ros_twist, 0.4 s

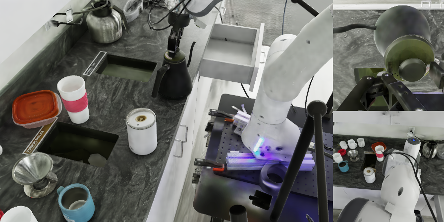R 368 -119 182, 11 0 -99, -1 100 0, 58. Camera 121 816 830, 20 -68 -70, -96 -28 0

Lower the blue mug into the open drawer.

twist: {linear: {x: 0.000, y: 0.001, z: 0.000}, angular: {x: 0.00, y: -0.01, z: 0.00}}
gripper: {position: 0.058}
